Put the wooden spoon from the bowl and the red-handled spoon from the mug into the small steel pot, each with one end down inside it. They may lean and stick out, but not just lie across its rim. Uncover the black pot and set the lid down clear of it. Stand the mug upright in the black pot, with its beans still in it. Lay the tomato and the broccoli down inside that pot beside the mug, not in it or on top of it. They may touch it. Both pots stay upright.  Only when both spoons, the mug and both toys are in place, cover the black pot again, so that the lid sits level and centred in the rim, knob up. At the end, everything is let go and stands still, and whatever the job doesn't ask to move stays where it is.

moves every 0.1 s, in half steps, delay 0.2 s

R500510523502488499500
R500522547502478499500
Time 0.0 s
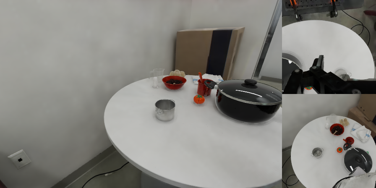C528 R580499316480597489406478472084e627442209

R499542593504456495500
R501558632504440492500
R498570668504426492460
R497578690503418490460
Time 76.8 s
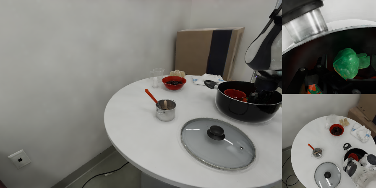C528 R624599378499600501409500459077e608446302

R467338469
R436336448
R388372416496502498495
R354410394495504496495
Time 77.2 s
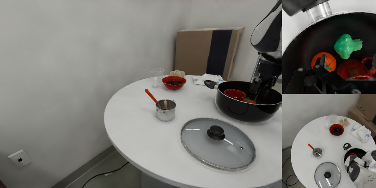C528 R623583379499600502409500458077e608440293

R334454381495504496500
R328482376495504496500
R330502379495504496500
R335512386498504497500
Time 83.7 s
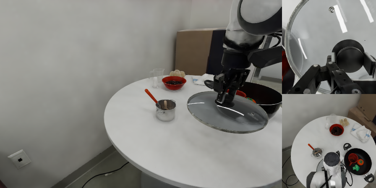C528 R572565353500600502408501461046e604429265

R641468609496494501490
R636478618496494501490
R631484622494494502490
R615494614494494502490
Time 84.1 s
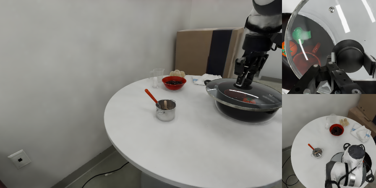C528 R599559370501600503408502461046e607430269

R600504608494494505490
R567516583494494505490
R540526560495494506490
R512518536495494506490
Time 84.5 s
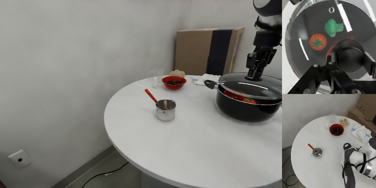C528 R616560384503600502408503461046e607433280

R496504521498494507490
R487488512498494507490
R486480508500494507490
R485476506500496507490
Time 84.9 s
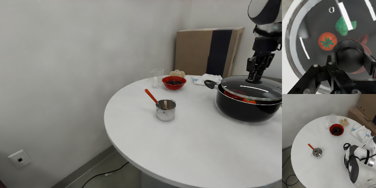C528 R621565389504600500408503461046e606437288

R485478504500496507490
R486480501499496508490
R488484497499498506490
R494488495
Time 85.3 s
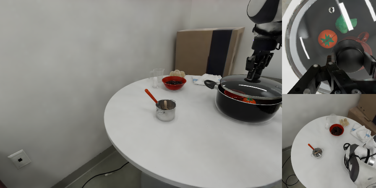C528 R620564390502600501409502460046e606437289

R497492492
R500496493
R501498494
R501502494
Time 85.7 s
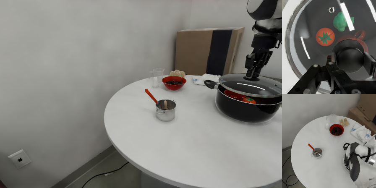C528 R619562390500600500409500459046e606437288

R501502494
R501504494
R499502496
hold
R500518503
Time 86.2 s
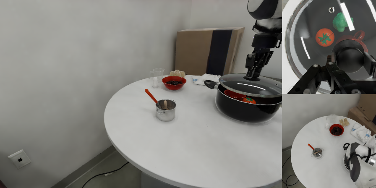C528 R619562390500600500409500459046e606437288

R498538507
R499548508
R501556514
R503552518
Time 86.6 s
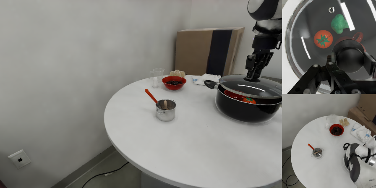C528 R619564388499600499409499459046e606437288

R504546519
R507534520
R507524520
R507518520
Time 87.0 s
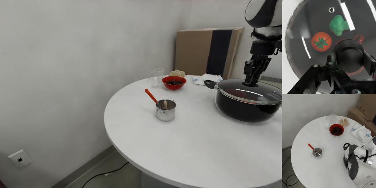C528 R618569388499600499409499460046e606438291

R506514518
R504514519
R505514516
R504512512
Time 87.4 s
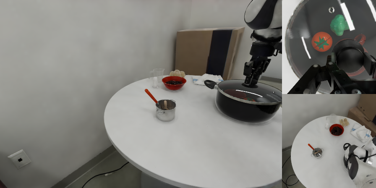C528 R618570389499600500409499459046e606439291

R502510509
R500506507
R501506504
R501506502
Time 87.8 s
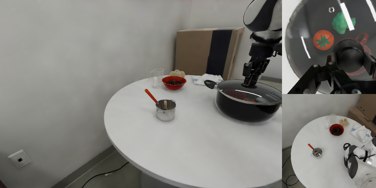C528 R619571390500600501409500459046e606439292

R501506502
R502506499
R500506497
R500504497497500500524
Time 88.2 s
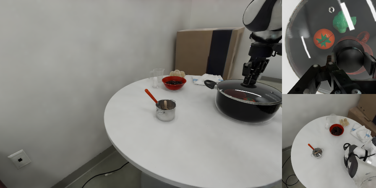C528 R619571391500600501409500459046e606439293

R500504497497500500524
R500482497497500500524
R500460497497500500518
R499416488498500501510
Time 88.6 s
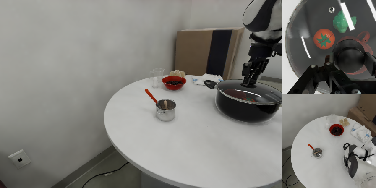C528 R619571391500600501409500459055e606439293

R498378477
R499350441497500500514
R497336410497500500514
R496358388496502498512
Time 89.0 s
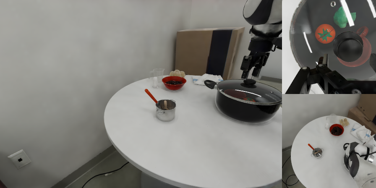C528 R618561393499600502409500458071e607437288

R492388376
R492424382
R491450394
R492470419
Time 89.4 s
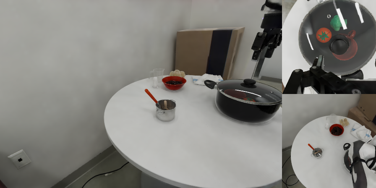C528 R619543383499600502409500457083e609431273

R492484439
R493490453
R495492459
R495492464
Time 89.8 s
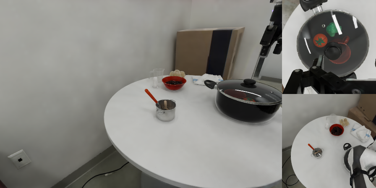C528 R618540378499600502409499458083e611429266

R497490465
R496490471
R499490478
R500494487
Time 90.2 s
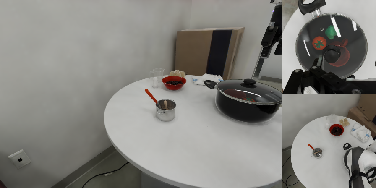C528 R618540375500600500409500458083e611429264

R502498493
hold
R501504504
R499504506
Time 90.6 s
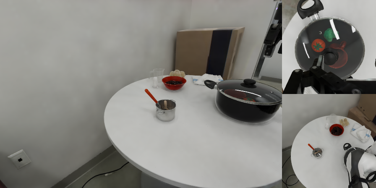C528 R618538372500600500409500459083e612429261

R500502507
R500502507
R502502506
R502502506
R502502506
R502502506
R502502506
R500500507
R500500507
R502500506
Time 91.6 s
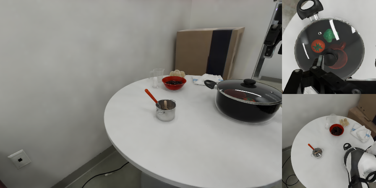C528 R617539372500600500409500459083e612429261

hold
hold
hold
hold
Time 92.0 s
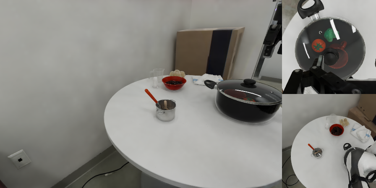C528 R618539373500600500409500459083e611429262

hold
hold
hold
hold
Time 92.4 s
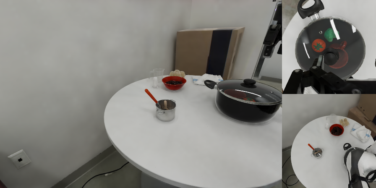C528 R618539373500600500409500459083e611429262

hold
hold
hold
hold
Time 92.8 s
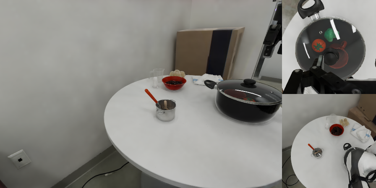C528 R618539373500600500409500459083e611429262

hold
hold
hold
hold
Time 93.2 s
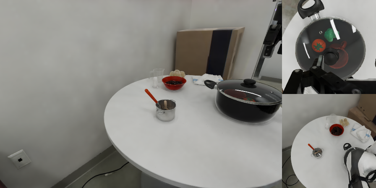C528 R618539373500600500409500459083e611429262

done
